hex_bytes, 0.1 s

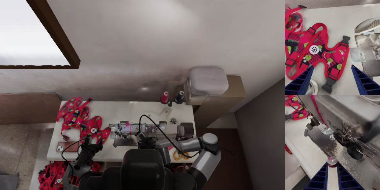R -40 1163 207, -55 76 36, 68 15 71, 19. L -363 1171 224, 7 64 76, 100 0 -10, 80. Camera 1297, -1 89 45, 100 1 0

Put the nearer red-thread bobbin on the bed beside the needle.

7928228AC7E88D56E8FFF800800800800800800392
